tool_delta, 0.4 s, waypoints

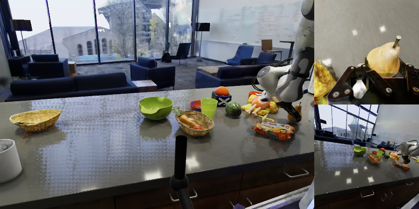R 726 443 990, 68 72 13, 3 15 -99, 63. Camera 475, 0 35 94, 100 0 0

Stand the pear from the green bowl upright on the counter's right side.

R496499502501497501460
